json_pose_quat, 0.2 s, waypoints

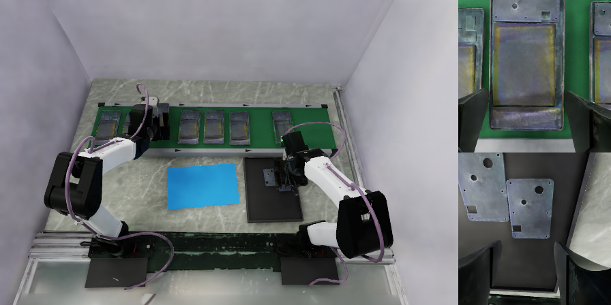R 210 -254 45, 26 2 -97, 8 -100 0, 59. L 417 233 85, 81 0 -59, 0 -100 -1, 80. Camera -181 -15 962, 49 -3 -87, -1 -100 3
{"right": {"position": [0.210, -0.254, 0.045], "rotation": [0.007, -0.990, -0.041, -0.131], "gripper": 0.059}, "left": {"position": [0.417, 0.233, 0.085], "rotation": [0.004, -0.891, 0.004, -0.455], "gripper": 0.080}}

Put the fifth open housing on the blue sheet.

{"right": {"position": [0.210, -0.253, 0.046], "rotation": [0.010, -0.990, -0.046, -0.133], "gripper": 0.060}, "left": {"position": [0.415, 0.232, 0.083], "rotation": [0.006, -0.893, 0.006, -0.450], "gripper": 0.062}}
